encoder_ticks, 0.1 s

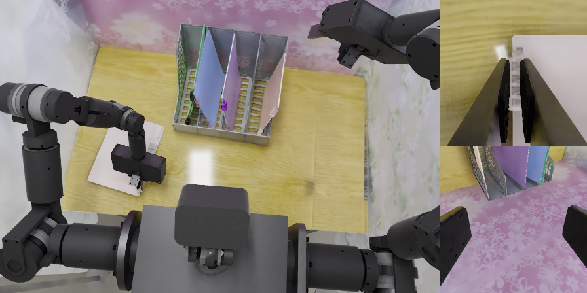R joints -92 -93 127 -49 3 -93 50, 419 -195 607, 43 37 -83, 8 89 44, 69. L joints -38 91 77 -109 16 -43 -12, 211 259 28, -37 8 -92, 21 98 0, 6. Camera -12 -12 1239, 30 2 -95, 8 -100 1
998,984,3496,1486,2080,994,2612,69,1617,3086,2920,804,2226,1561,1907,6

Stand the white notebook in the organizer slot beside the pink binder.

998,984,3496,1486,2080,994,2612,69,1565,3072,2906,787,2223,1522,1902,0
